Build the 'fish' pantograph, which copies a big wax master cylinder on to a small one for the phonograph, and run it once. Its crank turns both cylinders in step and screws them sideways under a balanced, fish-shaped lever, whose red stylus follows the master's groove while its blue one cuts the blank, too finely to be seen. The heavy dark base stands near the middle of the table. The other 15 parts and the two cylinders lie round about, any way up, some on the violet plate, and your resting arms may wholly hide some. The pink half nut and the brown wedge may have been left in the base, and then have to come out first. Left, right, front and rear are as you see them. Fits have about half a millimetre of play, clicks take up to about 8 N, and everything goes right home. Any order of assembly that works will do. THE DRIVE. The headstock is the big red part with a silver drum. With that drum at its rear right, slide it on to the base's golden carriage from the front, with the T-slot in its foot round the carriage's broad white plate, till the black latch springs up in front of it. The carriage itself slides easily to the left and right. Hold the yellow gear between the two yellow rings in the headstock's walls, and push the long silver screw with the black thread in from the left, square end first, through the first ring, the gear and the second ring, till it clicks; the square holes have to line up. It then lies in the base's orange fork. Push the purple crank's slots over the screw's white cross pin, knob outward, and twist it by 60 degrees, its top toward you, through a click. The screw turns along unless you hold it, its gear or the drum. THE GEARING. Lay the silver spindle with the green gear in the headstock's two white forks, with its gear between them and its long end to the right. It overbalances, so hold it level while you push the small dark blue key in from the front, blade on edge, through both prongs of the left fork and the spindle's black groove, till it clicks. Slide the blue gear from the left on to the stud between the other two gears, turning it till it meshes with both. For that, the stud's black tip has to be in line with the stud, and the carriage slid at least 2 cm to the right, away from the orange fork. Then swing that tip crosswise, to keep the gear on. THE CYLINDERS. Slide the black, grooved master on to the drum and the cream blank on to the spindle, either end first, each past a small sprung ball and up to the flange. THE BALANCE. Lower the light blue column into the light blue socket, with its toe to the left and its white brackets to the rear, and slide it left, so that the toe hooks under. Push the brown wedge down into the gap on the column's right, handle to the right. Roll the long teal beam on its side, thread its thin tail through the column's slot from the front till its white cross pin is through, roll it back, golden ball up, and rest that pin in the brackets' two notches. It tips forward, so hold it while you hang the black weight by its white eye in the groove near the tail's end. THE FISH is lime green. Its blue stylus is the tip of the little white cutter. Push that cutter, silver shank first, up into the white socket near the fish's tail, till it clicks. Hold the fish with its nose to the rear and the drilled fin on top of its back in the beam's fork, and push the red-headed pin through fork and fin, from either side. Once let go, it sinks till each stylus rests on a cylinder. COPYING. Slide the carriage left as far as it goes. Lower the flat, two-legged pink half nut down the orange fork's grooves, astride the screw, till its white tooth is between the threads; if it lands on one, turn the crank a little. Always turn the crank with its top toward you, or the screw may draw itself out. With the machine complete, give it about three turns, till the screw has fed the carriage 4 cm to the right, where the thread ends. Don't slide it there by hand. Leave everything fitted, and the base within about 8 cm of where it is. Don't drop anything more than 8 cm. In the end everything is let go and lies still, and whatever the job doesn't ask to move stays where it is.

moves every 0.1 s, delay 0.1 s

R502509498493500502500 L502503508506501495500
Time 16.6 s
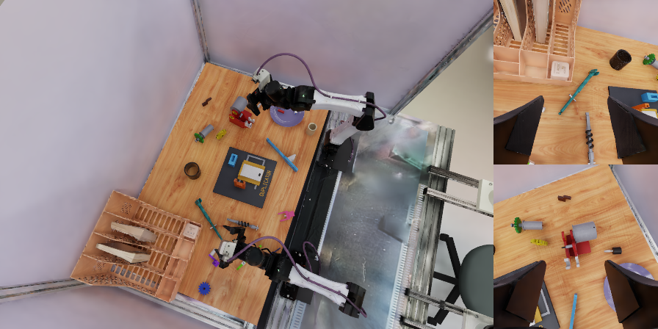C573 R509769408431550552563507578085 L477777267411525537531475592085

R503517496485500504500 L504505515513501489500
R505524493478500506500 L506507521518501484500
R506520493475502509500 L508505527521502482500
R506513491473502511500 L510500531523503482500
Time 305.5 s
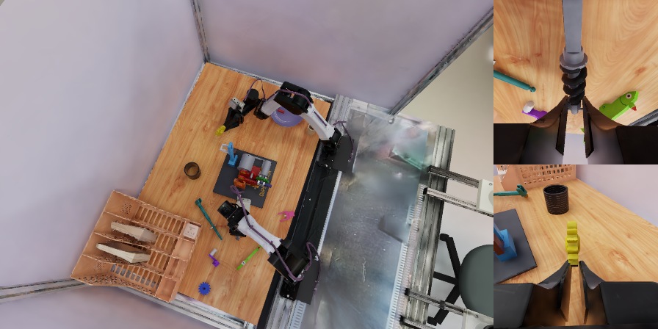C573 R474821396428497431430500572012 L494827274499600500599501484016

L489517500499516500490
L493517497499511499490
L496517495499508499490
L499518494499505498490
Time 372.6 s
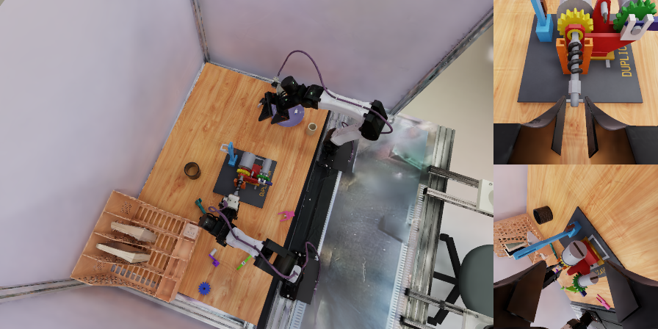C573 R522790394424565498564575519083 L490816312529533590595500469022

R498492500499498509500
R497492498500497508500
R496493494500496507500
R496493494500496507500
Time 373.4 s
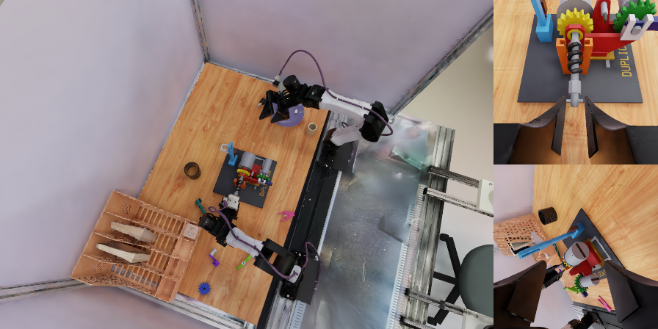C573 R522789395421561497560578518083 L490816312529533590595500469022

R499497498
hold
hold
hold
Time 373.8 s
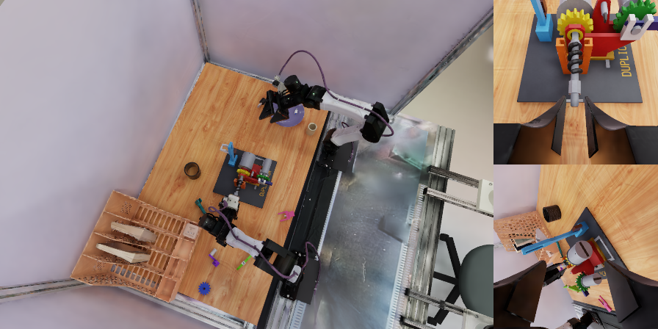C573 R522788394419559496557580519083 L490816312529533590595500469022

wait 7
L501500505
L502500509
L503500513
L504500517
L504500518
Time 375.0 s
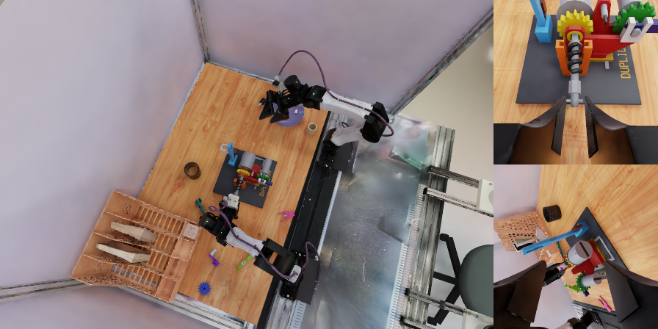C573 R522788394419558496557580519083 L491815313530533590595499469022

L504501517
L503502515
L503502515
L503502515
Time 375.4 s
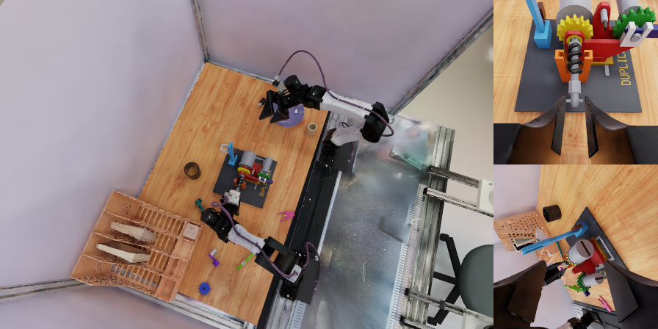C573 R522788394419559496557580519083 L492815317530533590595498469022

L503502515
L502503513
L501503510
L500503508
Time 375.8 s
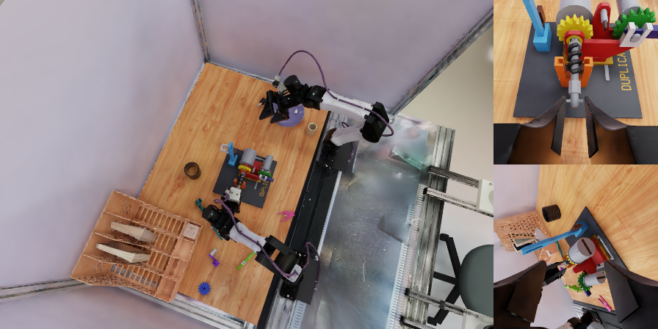C573 R522788394419559496557580519083 L492815319530533590595498469022

L500503507
L500503507501500503490
L500503507501500503490
L500503506501500503490
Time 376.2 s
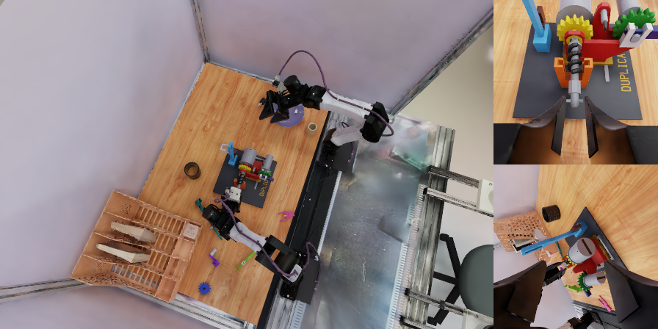C573 R522788394419559496557580519083 L493815320529533590595498469022

L499503504
L499503502
L498502501
L498502500
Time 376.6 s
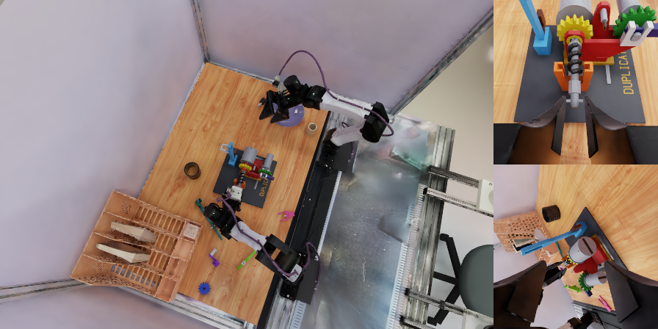C573 R522788394419559496558580519083 L493815321529533590595500469022

L498502500
L498502500
L498502499
L498502499
L498502499
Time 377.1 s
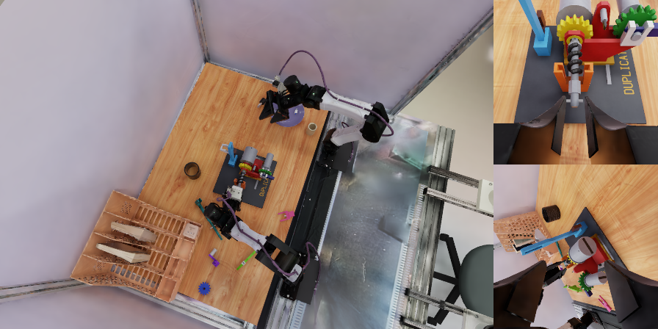C573 R522788394419559496558580519084 L493815321529533590595501469022

L498502499
L498502499
L499501499
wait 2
L499499503500501500490
L500498508501502500490
L501496510
L503492512
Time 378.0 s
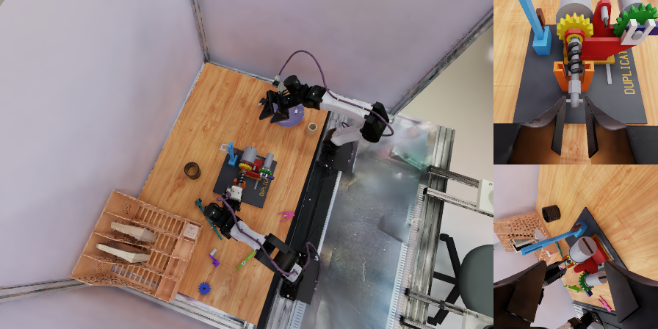C573 R522788394419559496558580519084 L493816321530533590595500469022

L505488511502503501490
L507486512503503501490
L509487511504504502490
L511487511504504502490
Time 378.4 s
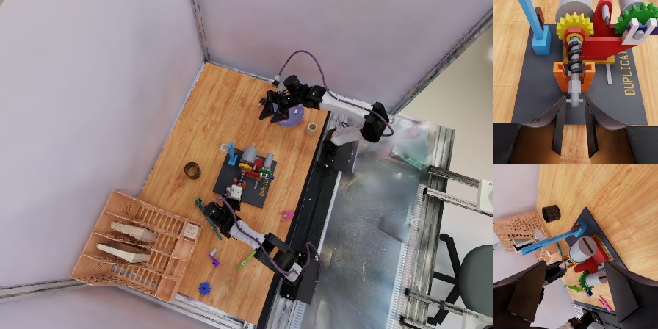C573 R522788394419559496558580519084 L493817322530533590595499469022

L510489511504504502490
L510491511504504502490
L508490512504504503490
L507488512504504503490
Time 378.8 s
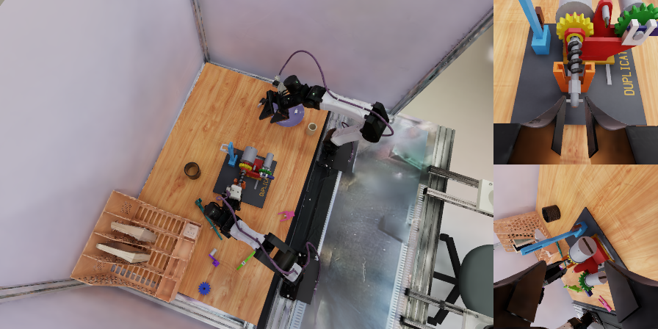C573 R522788394419559496558580519084 L493816322530533590595498469022

L507488512505504503490
L507488512505504503490
L507488512505504503490
L507488512505504503490
L507488512505504503490
L507488512505504503490
L507488512505505503490
L507488512505505503490
L507488512505504503490
L507488512505505503490
L507488512505505503490
L507489512505505503490
L507488512505505503490
L507488512505505503490
L507488512505505503490
L504490513502504504490
L501492514499503504490
L503488515500504504490
L505485515501505505490
L509483515503506506490
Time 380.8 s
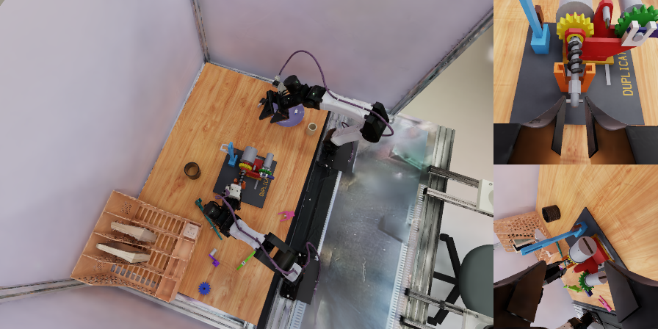C573 R522788394419559496558580519084 L493816322530535589595496469022

L512482515505506506490
L514484514505506506490
L515486513505506505490
L515489513505506505490
L514492514505506505490
L512492515505506505490
L509493516505506505490
L510490515505506505490
L511487515505506505490
L511488515505506505490
L511488515505506505490
L511487515505506505490
L511488515505506505490
L511488515505506505490
L511488515505506505490
L511488515505506505490
L511488515505506505490
L511488515505506505490
L511488515505506505490
L511488515505506505490
L511488515505506505490
L511488515505506505490
L511488515505506505490
L511488515505506505490
L500500500500500500490
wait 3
L501498507501502503490
L501496514502503505490
L502491514503504505490
L504486515504505505490
L508483515504505506490
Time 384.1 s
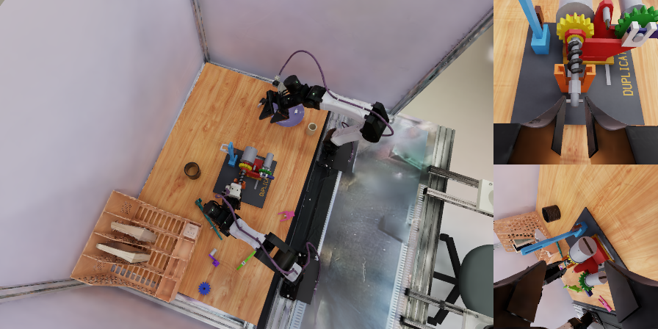C573 R522788394419559496557580519084 L493816322530535588595496469022

L512481515505506506490
L514484514505506506490
L517486513505506506490
L515490512505506505490
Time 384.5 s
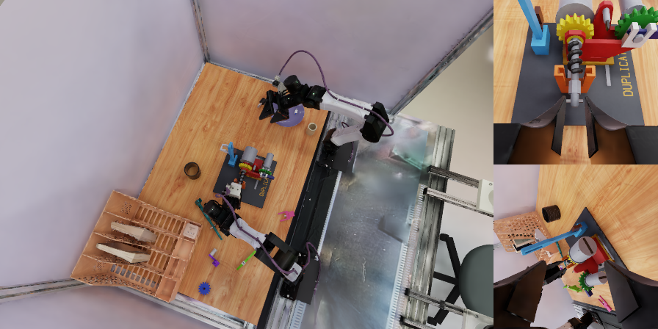C573 R522788394419559496557580519084 L493816323530536588595498468022

L513495508505505503490
L510495509505505503490
L507496510505505503490
L505492511504505502490
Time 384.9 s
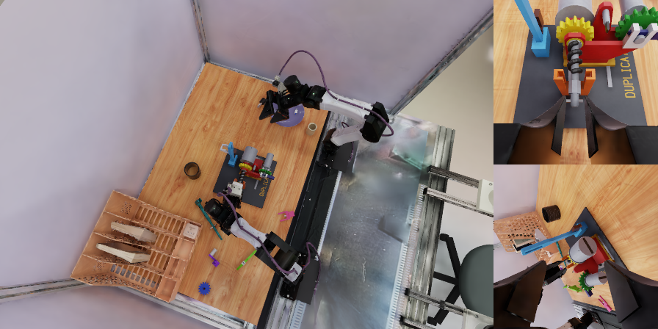C573 R522788394419559496557580519084 L494816324530536588595499468022

L503489512504505502490
L504486512504505502490
L506483511504505502490
L507486510505505503490
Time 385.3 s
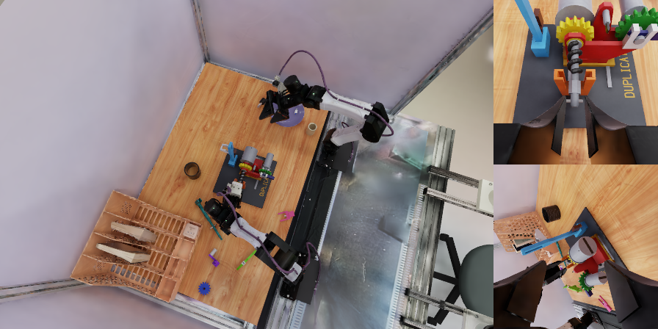C573 R522788394419559496557580519084 L494816324530536588595498468022

L509488510505505503490
L509489510505505503490
L509489510505505503490
L509489510505505503490
L509489510505505503490
L509489510505505503490
L509489509505505503490
L509489509505505503490
L509489509505505503490
L509489509505505503490
L509489509505505503490
L509489509505505503490
L509489509505505503490
L509489509505505503490
L509489509505505503490
L509489509505505503490
L509489509505505503490
L505494505503502502490
L501500501500500500490
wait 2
L501500501500500501514
L501499501500500501510
L501499501500500501509
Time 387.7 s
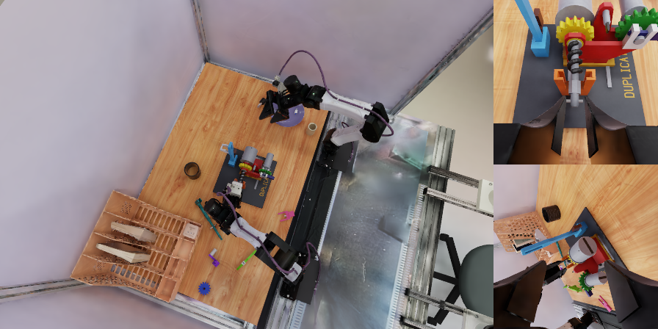C573 R522788394419559496557580519084 L494816324530536588595499468027

hold
L497501496
L497502495
L494498488
L493496482
L494495482
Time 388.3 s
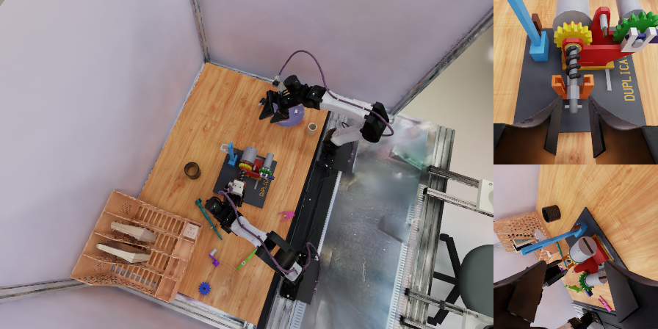C573 R522788394419559496557580519084 L494815325531536588594500467032

L496491482
L499487485
L500485487502503501500
L499483488503503501500
